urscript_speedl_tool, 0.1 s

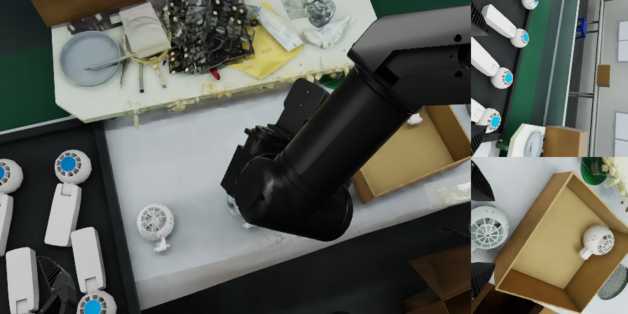R 153 810 242, 55 81 21, 73 -34 -59, 70. L -308 689 65, -47 30 83, 87 -2 50, 94. Camera 889, 0 95 31, 100 0 0

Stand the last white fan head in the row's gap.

speedl(in_tool([0.024, 0.017, -0.049, 0.00, 0.00, 0.00]), a=5) # right
rq_move(66) # right
speedl(in_tool([0.000, 0.000, 0.000, 0.00, 0.00, 0.00]), a=5) # left
rq_move(0) # left
